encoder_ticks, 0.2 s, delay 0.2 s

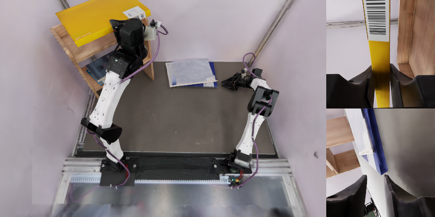R joints -21 147 114 -28 -63 32, 541 -346 35, 52 75 -40, -25 -32 -91, 25. L joints -30 103 136 -34 -53 89, 427 242 553, 92 39 -2, -2 0 -100, 19. Camera -153 45 938, 48 2 -88, 1 -100 -2
1806,3724,3348,1725,1336,2413,25,1703,3216,3598,1656,1446,3062,19

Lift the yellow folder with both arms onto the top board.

1805,3734,3326,1770,1352,2421,26,1708,3233,3604,1645,1447,3051,0
